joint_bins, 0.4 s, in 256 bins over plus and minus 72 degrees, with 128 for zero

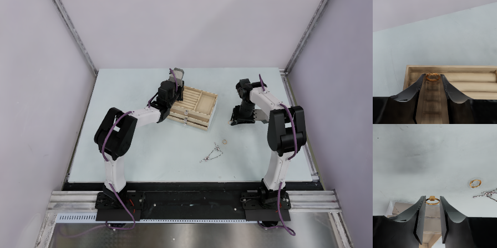R joints 11 111 84 -63 1 109, 358 -206 64, 0 -2 -100, -99 14 0, 20. L joints -29 113 69 29 -8 -2, 508 54 145, 91 -33 -25, -34 -94 0, 20. Camera -181 14 952, 51 1 -86, 0 -100 -1

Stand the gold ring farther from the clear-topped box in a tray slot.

128 128 128 128 128 128 30 128 129 129 125 128 127 40
